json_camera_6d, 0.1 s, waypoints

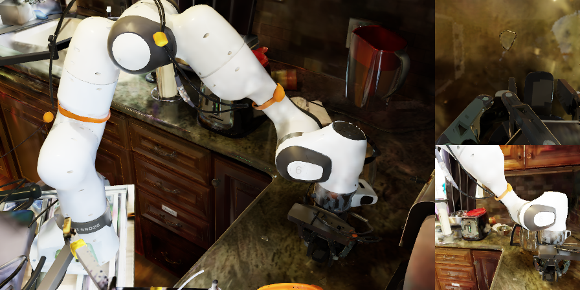R 241 260 1159, -6 85 52, -82 -33 46, 50. Camera 902, 0 -81 -58
{"arm": {"position": [0.241, 0.260, 1.159], "rotation": [-0.566, 0.402, -0.720, -0.822, -0.335, 0.460], "gripper": 0.050}}

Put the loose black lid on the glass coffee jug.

{"arm": {"position": [0.238, 0.259, 1.158], "rotation": [-0.562, 0.404, -0.722, -0.825, -0.334, 0.456], "gripper": 0.000}}
